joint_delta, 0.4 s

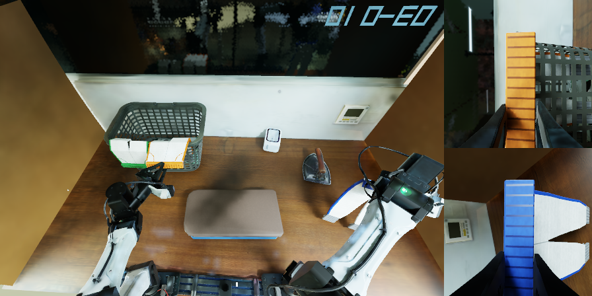R joints -50 72 86 -59 4 71, 213 -513 334, 42 -59 -69, -69 29 -67, 27. L joints 14 58 27 29 41 91, 341 219 274, 89 -45 -3, -3 0 -100, 27. Camera -63 -19 862, 65 2 -76, 1 -100 -2

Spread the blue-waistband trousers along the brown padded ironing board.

R537471591450479509473 L498611421678505505473
